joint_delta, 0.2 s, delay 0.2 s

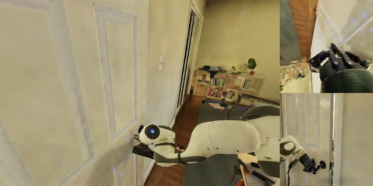R joints 49 59 -48 -91 6 153 93, 775 50 74, 40 -47 -78, 90 35 25, 22. Camera 475 636 738, 44 -81 -40, -88 -48 0

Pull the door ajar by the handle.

R453311614315610616447478
